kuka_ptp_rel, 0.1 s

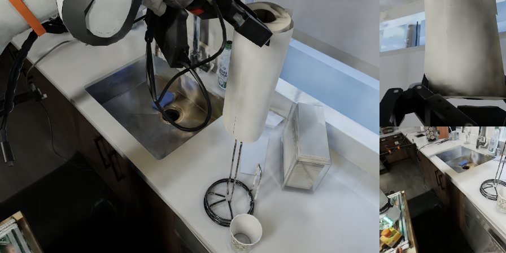R joints 12 -1 -29 -76 -3 127 2, 663 -219 640, 74 -27 -62, 34 94 0, 82. Camera 259 -501 932, 42 50 -76, 76 -65 0

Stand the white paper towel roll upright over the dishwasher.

PTP_REL {A1 -0.02, A2 0.05, A3 -0.02, A4 0.10, A5 0.05, A6 -0.08, A7 -0.03}
GRIP(42.0)
